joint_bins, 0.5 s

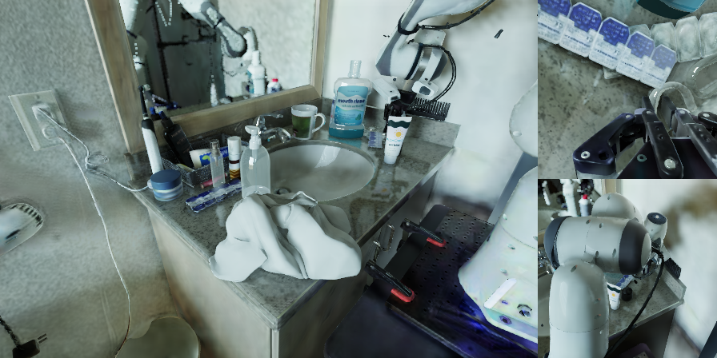R joints -35 27 -14 -116 24 150 62, 434 -469 16, 19 -4 -98, 75 -64 17, 19. Camera 85 544 382, 60 -62 -51, -72 -69 0

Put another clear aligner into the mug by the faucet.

127 128 128 129 129 128 128 0
